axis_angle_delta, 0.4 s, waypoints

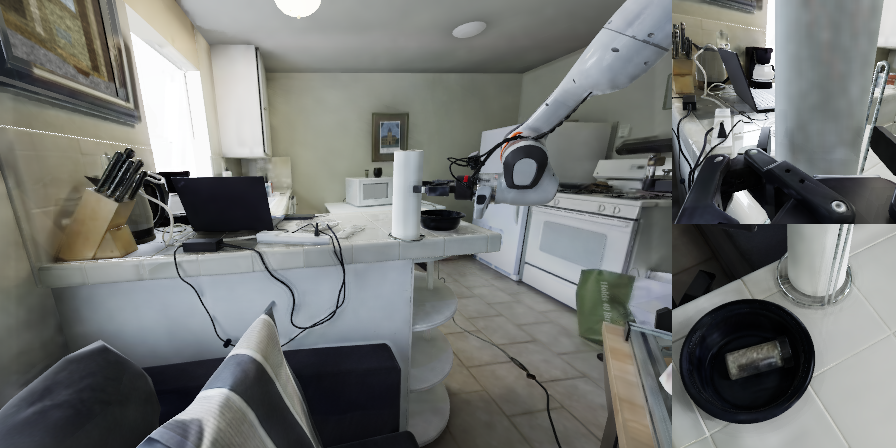R 606 -108 175, 98 22 2, 22 -97 8, 87. Camera 228 683 251, 66 -71 -22, -74 -67 -4

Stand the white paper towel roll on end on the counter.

position: 1.6 0.3 0.0; rotation: 0.14 0.23 -0.96 0.3
